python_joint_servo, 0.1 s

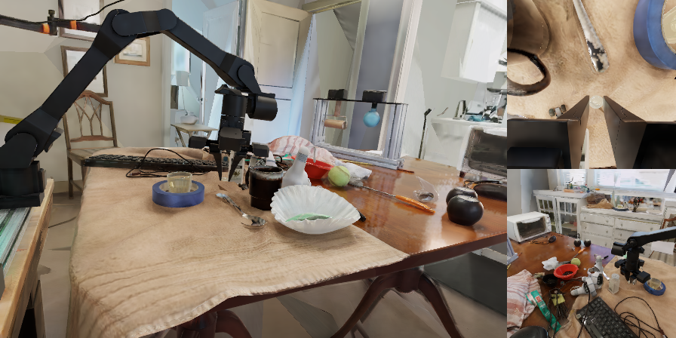R joints -1 127 100 -68 2 112, 405 -12 51, -8 -3 -100, -92 39 6, 14. Camera 124 -673 241, 46 86 -23, 89 -46 8
arm.servo_j([-0.018, 2.211, 1.746, -1.183, 0.031, 1.956])
arm.gripper.move(0.014)

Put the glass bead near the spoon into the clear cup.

arm.servo_j([-0.069, 1.987, 1.537, -1.167, 0.028, 1.959])
arm.gripper.move(0.009)
